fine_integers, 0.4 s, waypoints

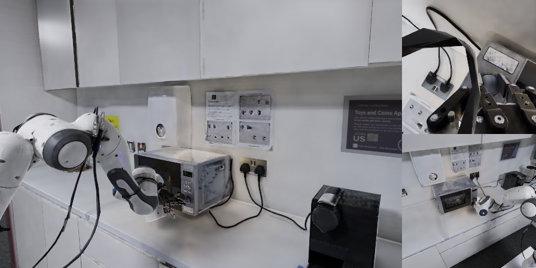R 777 -36 85, 87 -30 -39, 8 86 -50, 30. Camera -96 -770 551, 80 59 -13, 59 -81 -1
77737,-3568,8528,-2359,20022,-5838,2955

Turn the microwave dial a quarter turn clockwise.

77737,-3568,8928,1620,20329,-652,1857
